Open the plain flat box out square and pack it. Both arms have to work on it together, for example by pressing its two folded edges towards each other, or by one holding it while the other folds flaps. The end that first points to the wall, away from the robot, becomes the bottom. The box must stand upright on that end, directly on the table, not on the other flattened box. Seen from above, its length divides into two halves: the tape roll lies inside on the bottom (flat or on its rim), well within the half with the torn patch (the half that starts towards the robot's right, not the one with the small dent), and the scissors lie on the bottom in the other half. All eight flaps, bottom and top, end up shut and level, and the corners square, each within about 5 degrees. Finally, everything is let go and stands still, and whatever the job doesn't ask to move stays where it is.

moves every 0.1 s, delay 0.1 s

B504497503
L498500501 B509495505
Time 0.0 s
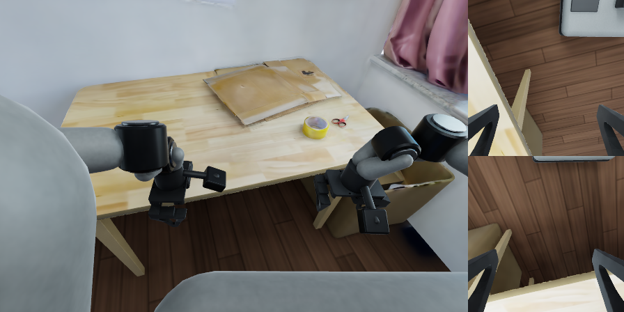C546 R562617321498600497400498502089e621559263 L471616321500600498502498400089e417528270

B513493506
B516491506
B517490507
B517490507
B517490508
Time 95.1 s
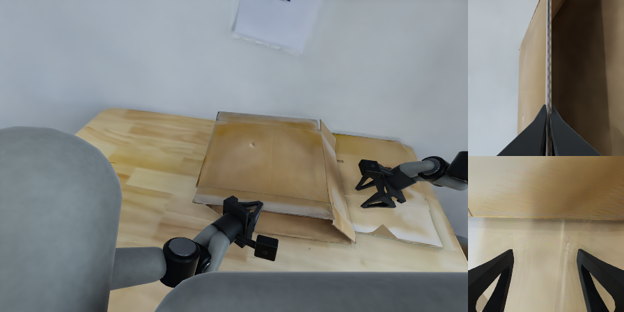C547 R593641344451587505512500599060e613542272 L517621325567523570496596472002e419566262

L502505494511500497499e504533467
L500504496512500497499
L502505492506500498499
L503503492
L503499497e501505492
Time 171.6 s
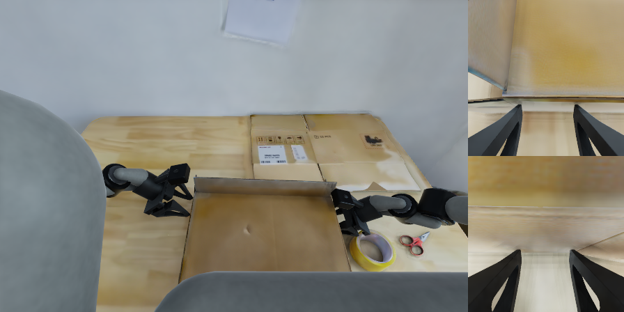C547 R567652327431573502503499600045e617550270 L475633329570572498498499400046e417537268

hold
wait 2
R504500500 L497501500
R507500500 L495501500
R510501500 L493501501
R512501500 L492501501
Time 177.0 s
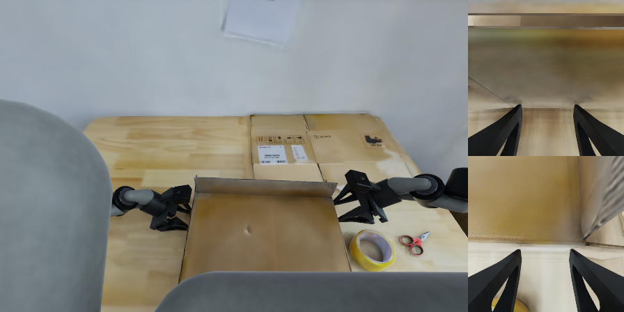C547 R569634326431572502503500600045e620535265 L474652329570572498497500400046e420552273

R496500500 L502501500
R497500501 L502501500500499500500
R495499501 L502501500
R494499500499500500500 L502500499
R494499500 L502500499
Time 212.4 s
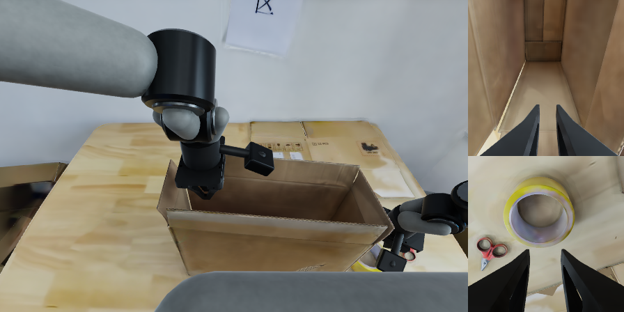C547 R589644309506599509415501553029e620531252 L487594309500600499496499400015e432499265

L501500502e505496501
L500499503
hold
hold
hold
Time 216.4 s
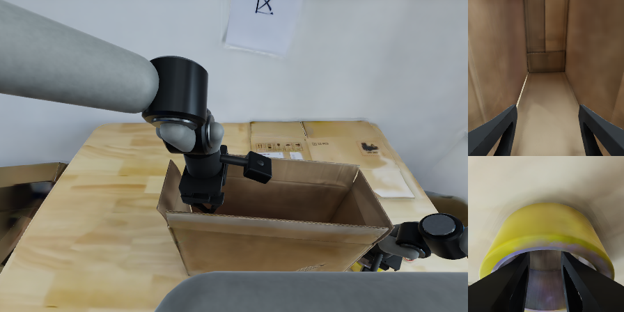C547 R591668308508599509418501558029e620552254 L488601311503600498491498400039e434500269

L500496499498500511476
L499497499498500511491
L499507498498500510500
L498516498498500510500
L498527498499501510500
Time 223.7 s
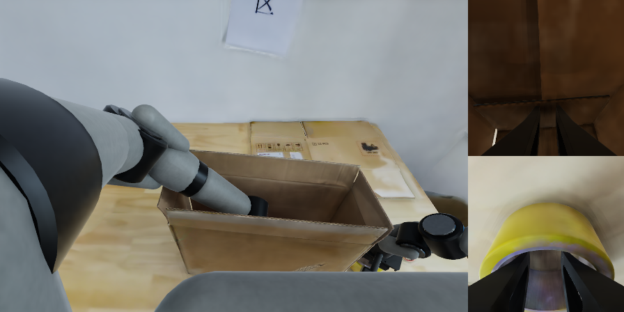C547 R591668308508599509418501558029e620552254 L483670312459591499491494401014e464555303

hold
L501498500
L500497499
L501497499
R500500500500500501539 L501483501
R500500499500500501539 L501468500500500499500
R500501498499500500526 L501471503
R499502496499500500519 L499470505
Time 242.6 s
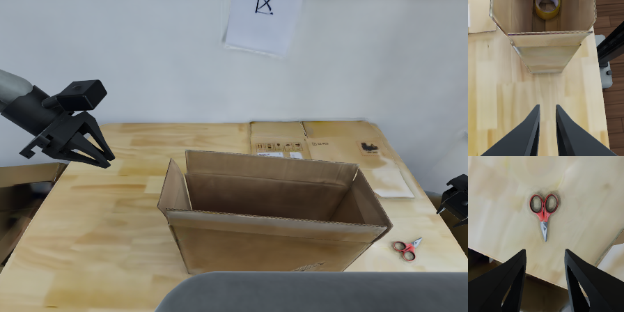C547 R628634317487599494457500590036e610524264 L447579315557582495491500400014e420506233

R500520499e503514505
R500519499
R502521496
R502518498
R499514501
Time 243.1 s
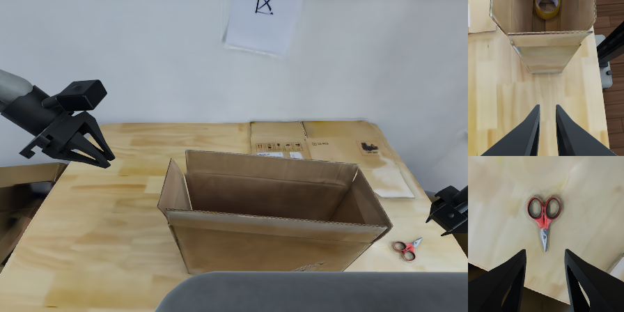C547 R628643316487599493456500590036e611530268 L447579315557582495491500400014e420506233

R500510503
R502508501
R502507501
R502506501
R501506502
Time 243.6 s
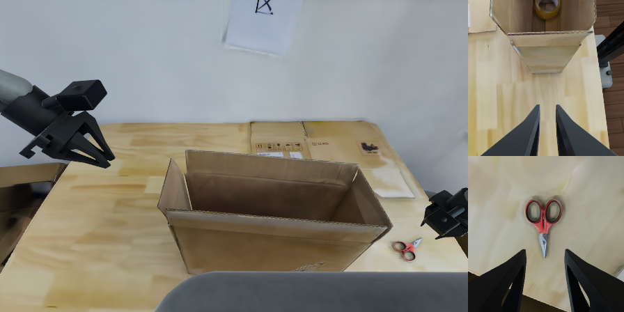C547 R628646316487599493456500590036e610533270 L447579315557582495491500400014e420506233

R502506501
R501506501
R501504501
R502502501
R502500502
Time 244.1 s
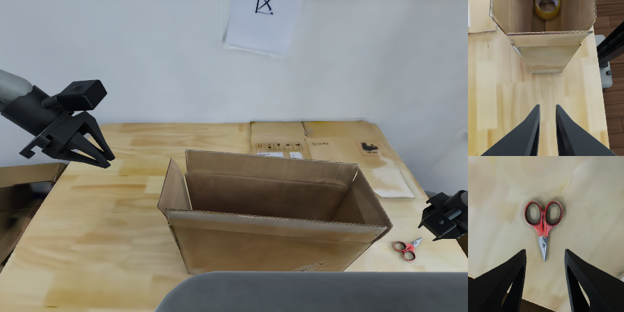C547 R628648316487599493456500590036e610535271 L447579315557582495491500400014e420506233

R502500501
R502500501
R501500501
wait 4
R502513500
R503526500
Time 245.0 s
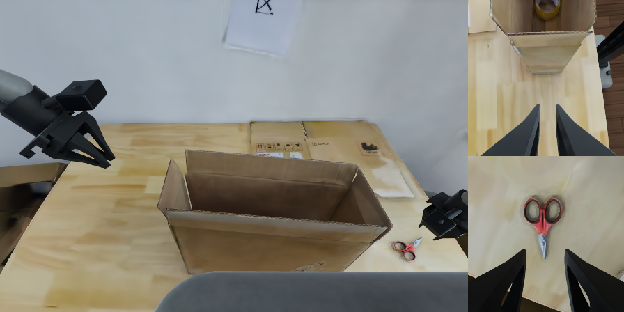C547 R629649317488599495456499590036e610537272 L447579315557582495491500400014e420506233

R501533496498499500500
R497529495
R497521498
R497511499
R498509498
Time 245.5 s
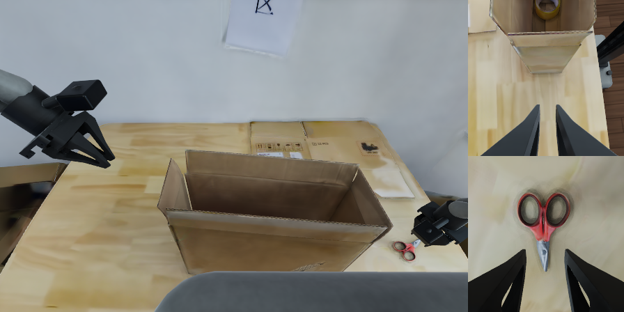C547 R630661317489599494456501590036e608546276 L447579315557582495491500400014e420506233

R499509499
R499510498
R497509497
R497506498500499501500
R498505499e501503499
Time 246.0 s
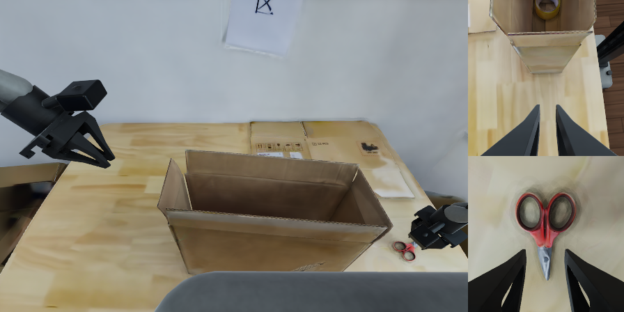C547 R631665317489599494456501590036e606551278 L447579315557582495491500400014e420506233

R499505498
R499505496
R499506496
R499504497
R498501499
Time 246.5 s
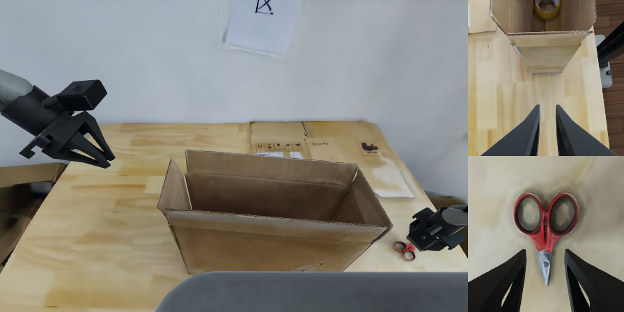C547 R632668317490599494456501590036e606553278 L447579315557582495491500400014e420506233

R496499499
R497499499
R498499499
R498499500
R498499500
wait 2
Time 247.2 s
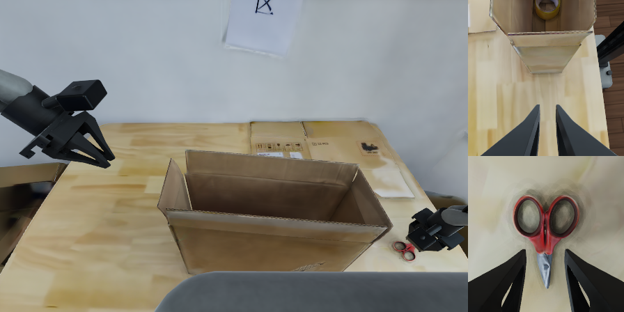C547 R631668317489599494455500590036e606553278 L447579315557582495491500400014e420506233

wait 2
R500501500
R500503500
R500505499
R499506498
R499506498
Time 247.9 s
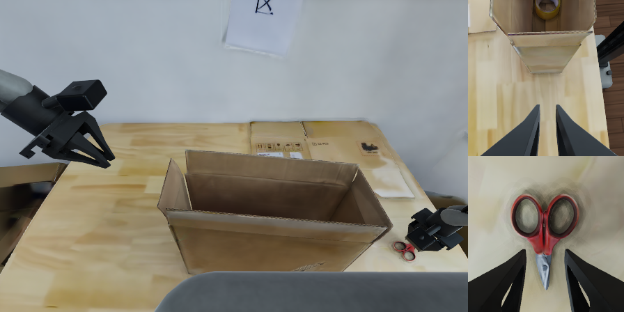C547 R631669317489599494456500590036e605555279 L447579315557582495491500400014e420506233

R499506499
R499505499
R499506499
R500506499499499500500
R500506499
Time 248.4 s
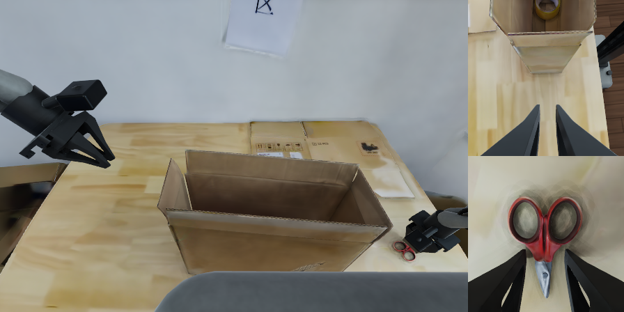C547 R631671317489599494455501589036e604557280 L447579315557582495491500400014e420506233

R498506498
R500500500
hold
R500499500
R500499500
R501498500
R501498500
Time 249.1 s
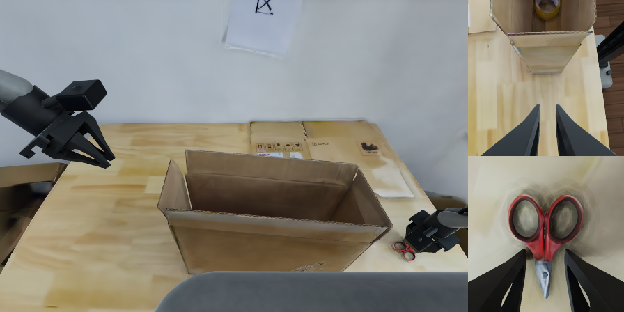C547 R631671317488599493455501589036e604558281 L447579315557582495491500400014e420506233

R499499501500500500464
R498499501500500500464
R499499500501500500479
R499499500500500500479
R501499501500500499479
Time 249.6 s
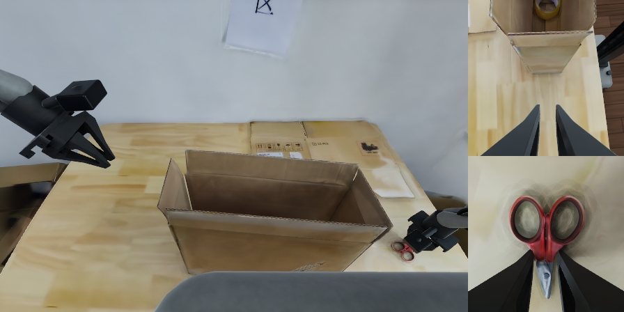C547 R630671317488599493454501589022e604557280 L447579315557582495491500400014e420506233

R501498501
R502492501
R501486502
R503475502
R504467502
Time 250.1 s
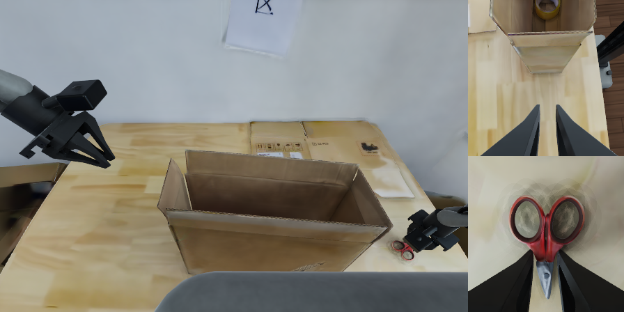C547 R629667316487599492454501589022e606552278 L447579315557582495491500400014e420506233

R502456502
R501448503
R499440504
R499437505
R497436504
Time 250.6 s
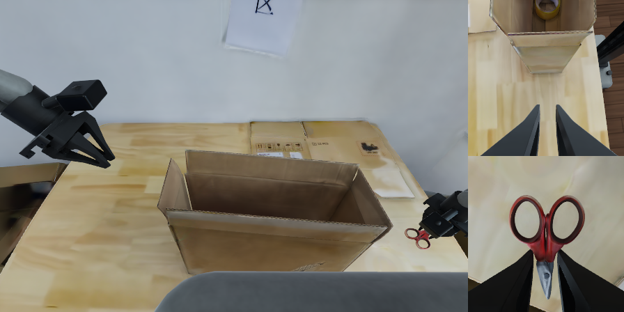C547 R627643316487599492454501589022e611532268 L447579315557582495491500400014e420506233

R497436504e506462465
R495438501501502500490e505466463
R493441498501503500490
R484447493500507499490
R474451491500511499490
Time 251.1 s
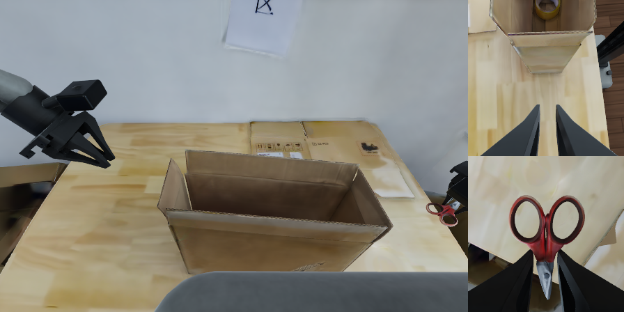C547 R622615316488599493458502591022e611516251 L447579315557582495491500400014e420506233

R463455488500513500490
R461457487500516499490
R459459485500517499490
R458458485500516500490
R459458485500516500490
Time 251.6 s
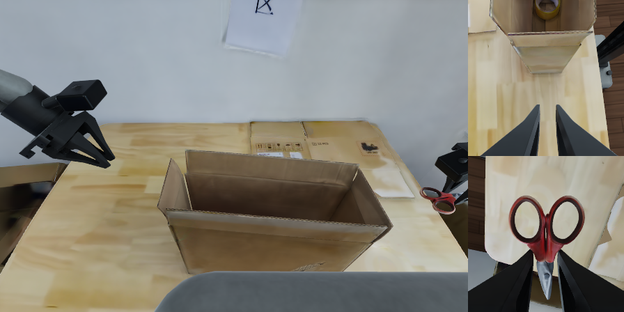C547 R601595309487599494484504599022e609508231 L447579315557582495491500400014e420506233

R459460485500517500490
R455465486500515500490
R453468488500512500490
R457479494500507500490
R461489500
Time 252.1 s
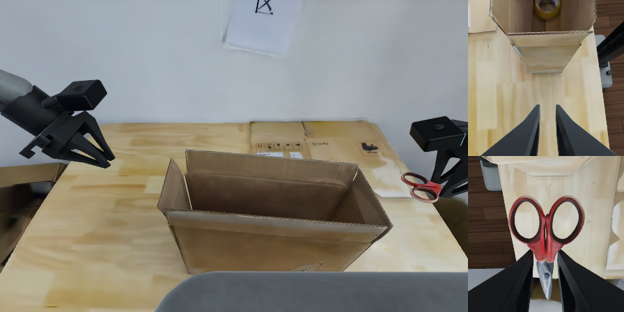C547 R579579303485599496508505600022e606507220 L447579315557582495491500400014e420506233

R463496501500501500490
R475496501
R475497502
R469498503
R461498503
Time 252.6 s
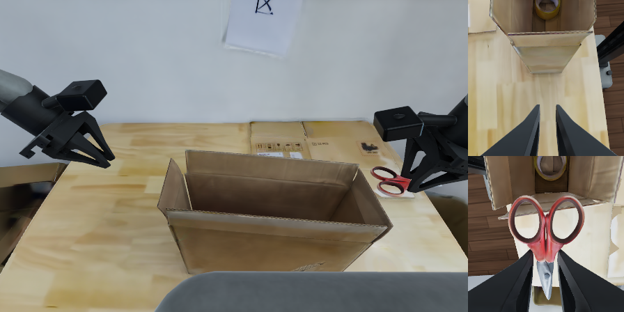C547 R565577304485599497512505599022e606504227 L447579315557582494491500400014e420506233

R471500501
R474501501
R468501501
R460500502
R472502499e489489526
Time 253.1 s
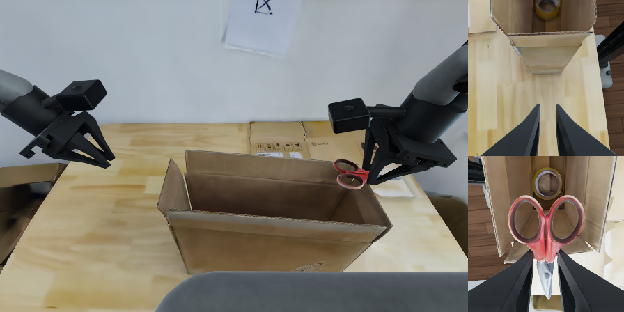C547 R549576306485599498510504599022e604500240 L447579315557582495491500400014e420506233

R474503500e487489525
R470499504
R463496507
R474500501
R476503501
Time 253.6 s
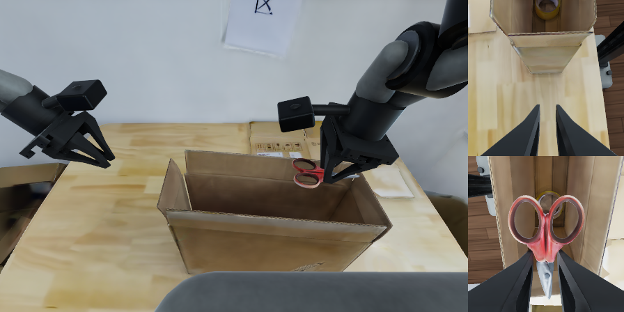C547 R533577306485599496507505600022e598496255 L447579315557582495491500400014e420506233

R471501503
R462501504e474494535
R474502500e479494523
R476502503
R471503504
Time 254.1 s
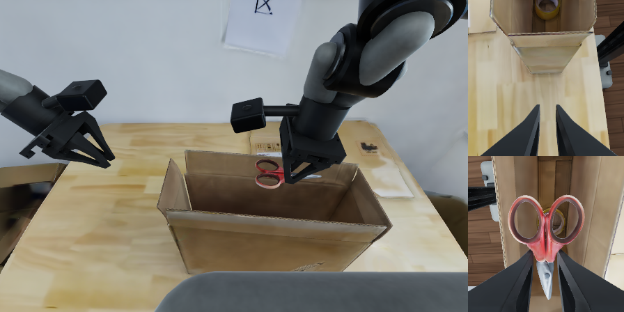C547 R520577307485599496510506599022e589495269 L447579315557582495491500400014e420506233

R464504504
R474505499
R481506501
R483506502
R483505503
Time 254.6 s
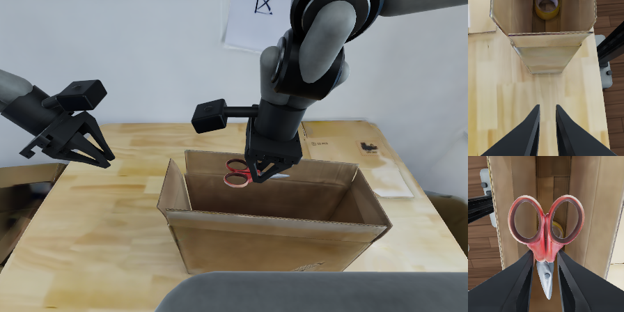C547 R507579309485599497509504599022e580495278 L447579315557582495491500400014e420506233

R485505500
R489504502
R491503502
R492502501
R494502501
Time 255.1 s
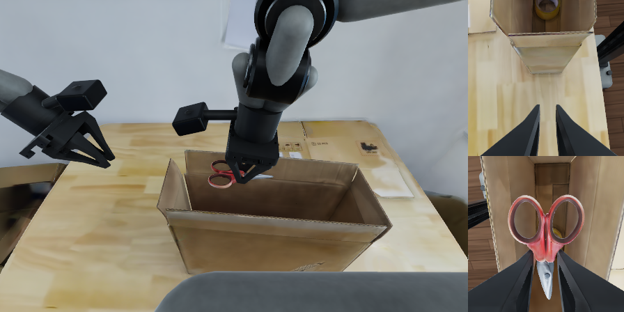C547 R502581309486599497509505599022e574496282 L447579315557582495491500400014e420506233

R494502501
R494502501
R494502501
R495502501
R497501501
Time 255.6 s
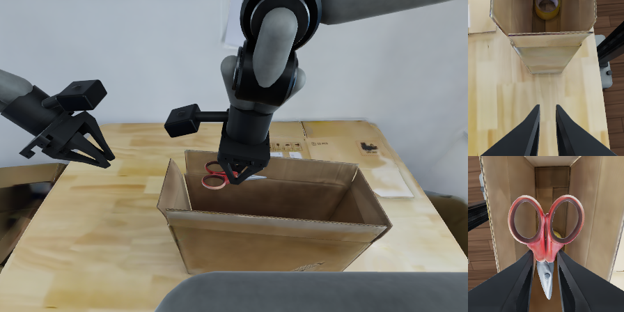C547 R499581309486599497509505599022e572496284 L447579315557582495491500400014e420506233

hold
hold
hold
R500515502
R500530502
R500527499
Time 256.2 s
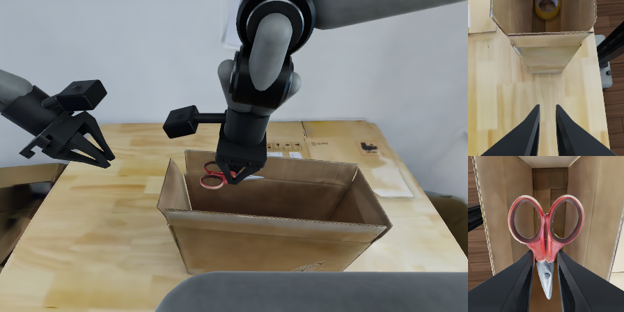C547 R499587310486599497510504599022e571498286 L447579315557582495491500400014e420506233

R498526499499500500490
R496529503
R499527500
R499528499
R497530503
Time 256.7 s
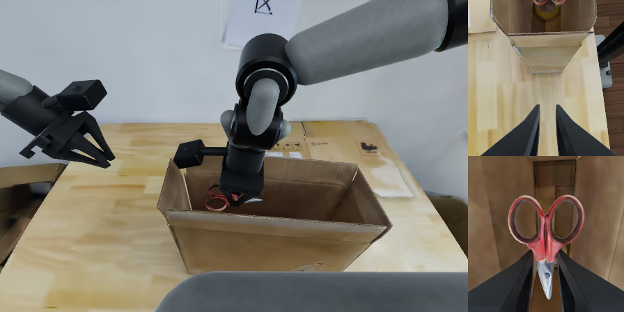C547 R499599310487599496510506599022e569506292 L447579315557582495491500400014e420506233

R499533501
R500535498
R497534501
R497535500
R499537498
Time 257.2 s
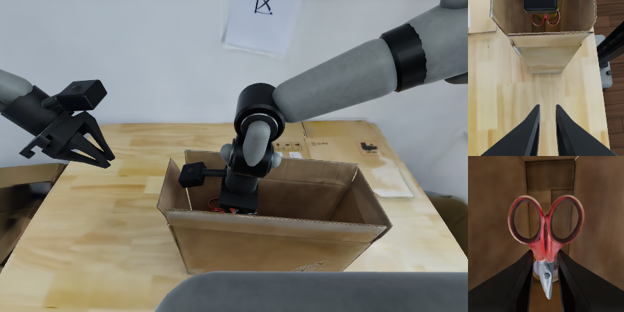C547 R499617310487599496510506599022e566516298 L447579315557582495491500400014e420506233

R498537499
R498536499
R498536498
R497537499
R497536499
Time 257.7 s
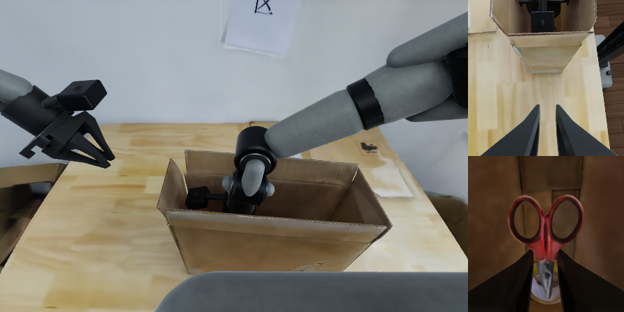C547 R499635311487599496510505599022e563529302 L447579315557582495491500400014e420506233

R498536498
R498537498
R498536498
R498536498
R497533499
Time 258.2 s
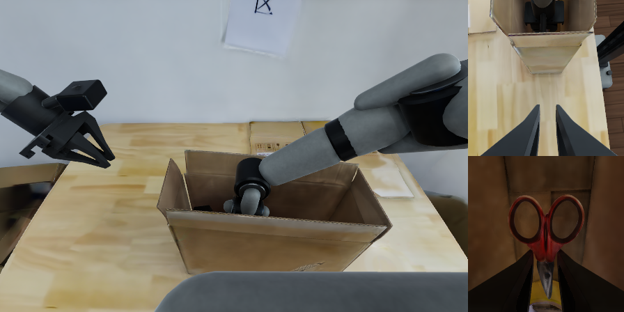C547 R500653311487599496510505599022e560542304 L447579315557582495491500400014e420506233

R498529498
R497515497
R496512497
R497513498
R499515498e501515498
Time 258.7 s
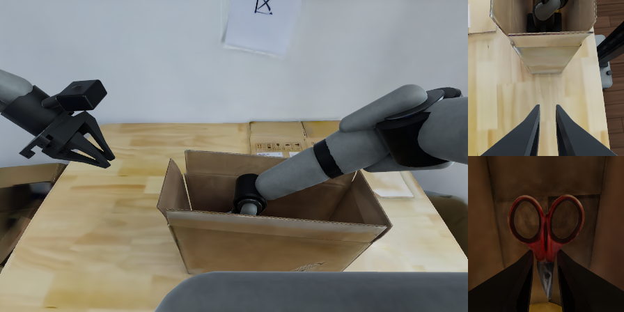C547 R499663311487599497511504599022e558550304 L447579315557582495491500400014e420506233

R499511497e502512498
R499508498
R502507500
R502507500
R499506498
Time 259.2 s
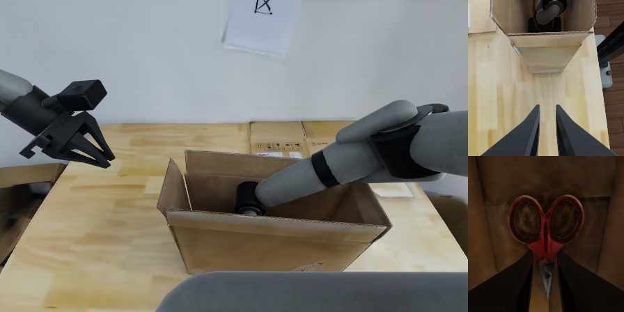C547 R499667311486599497511505599022e558555303 L447579315557582495491500400014e420506233

R499506499
R500506499
R500506499
R499504498
R498502498
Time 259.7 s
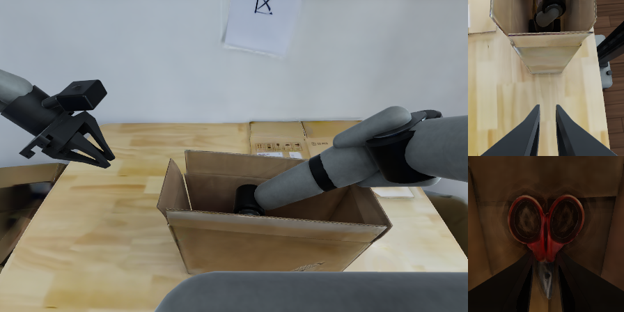C547 R500670311487599497511505599022e557557303 L447579315557582495491500400014e420506233

hold
hold
hold
hold
hold
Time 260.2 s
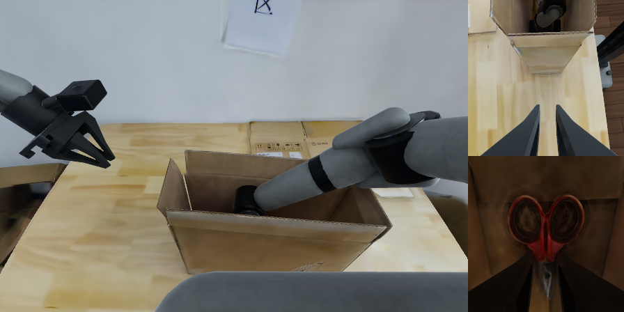C547 R499670311487599497510505599022e557557303 L447579315557582495491500400014e420506233

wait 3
R500499500500500500517
R500499500500500500517
R500499500500500500516
hold
hold
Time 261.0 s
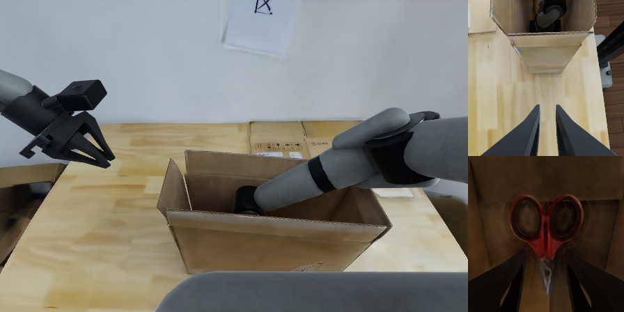C547 R499670311486599496510505599038e557556303 L447579315557582495491500400014e420506233

hold
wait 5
R500485500 L500500500500500499486
R500470500 L500500500500500499486
R500475501
R505475507
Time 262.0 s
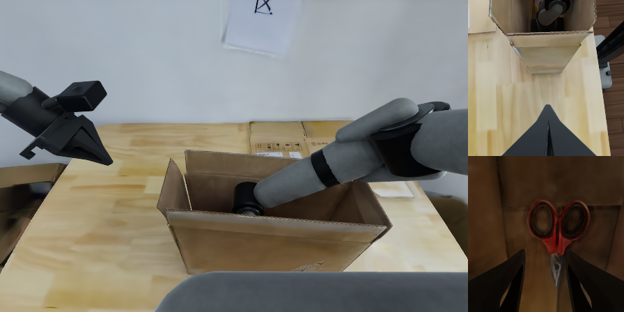C547 R496662309484599495508506600038e558552304 L447579315557582494491500400000e420506233

R507470504
R505471502
R502470506
R505467503e512479499
R504463503e513477498
